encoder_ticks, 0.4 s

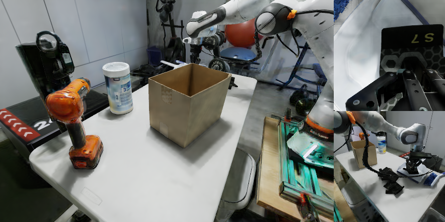R joints -9 45 -23 -72 17 114 -77, 668 -314 59, -4 -1 -100, -69 73 2, 13. Camera 298 749 439, 39 -73 -56, -87 -49 3
1943,2562,1789,1223,2240,3340,1174,13

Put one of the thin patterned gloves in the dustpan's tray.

1930,2587,1807,1234,2258,3377,1149,0
